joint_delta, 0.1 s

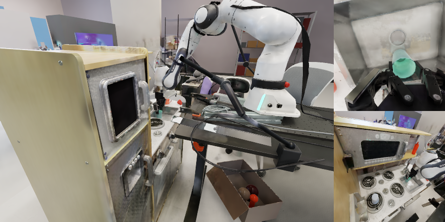R joints -28 65 11 -94 -33 161 16, 618 -154 -4, 6 -2 -100, 13 99 -1, 49. Camera 148 819 469, 35 -85 -40, -92 -39 0

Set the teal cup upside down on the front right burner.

R500507499503499508501460
